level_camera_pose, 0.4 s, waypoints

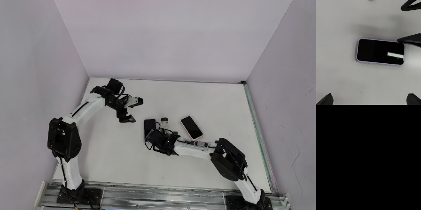R 30 936 446, 0 70 72, -100 0 1, 95. L -140 835 518, 55 84 7, 17 -2 -99, 93. Camera 992, 0 83 56, 100 0 0
R507734361500570572400500501095 L465709380555584507517498401093

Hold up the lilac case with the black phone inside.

R493739363499571570400502496095 L465707379555583509517499401095
